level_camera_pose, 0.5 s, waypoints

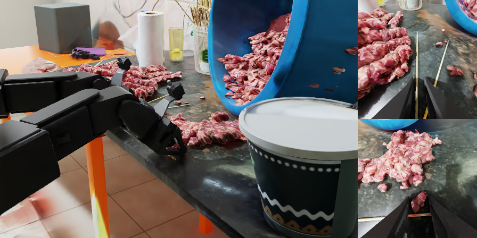R -6 375 755, 61 70 37, 52 -1 -85, 41. L -125 377 1005, 52 56 64, 78 -1 -62, 23. Camera 389, 0 38 92, 100 0 0
R498594439561570537552499415041 L469594501552556564578499438023

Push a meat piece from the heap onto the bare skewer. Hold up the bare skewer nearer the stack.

R498594439561570537552499415008 L469594501552556564578499438000
